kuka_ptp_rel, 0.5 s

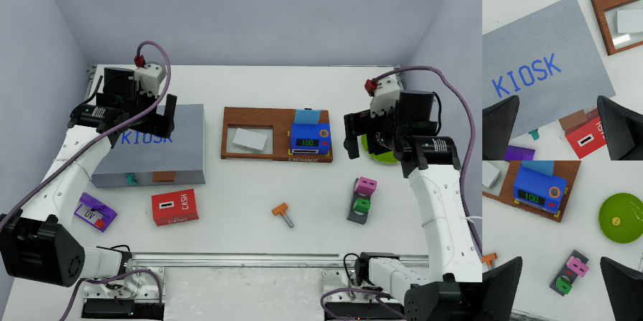R joints -1 62 66 -46 -11 -14, 297 -286 270, 72 18 -67, 29 -95 5, 88. L joints -10 77 71 -38 7 7, 356 228 251, 68 -24 -69, -34 -94 0, 88. Camera -166 6 976, 49 0 -87, 1 -100 0

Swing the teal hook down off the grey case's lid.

L: PTP_REL {A1 0.62, A2 -9.28, A3 -12.48, A4 2.53, A5 -6.38, A6 -2.75}
L: GRIP(31.8)
